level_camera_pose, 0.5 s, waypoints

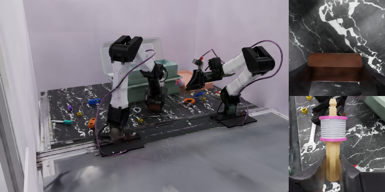R 235 460 1287, -98 15 -12, -9 15 98, 20. L 60 564 1262, 12 87 48, 97 1 -26, 68. Camera 583, 0 37 93, 100 0 0
R559615572402515488491515598020 L515641565512587548597501474068

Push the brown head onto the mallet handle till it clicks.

R559615572402515488491515598000 L516636566516586549596499471026
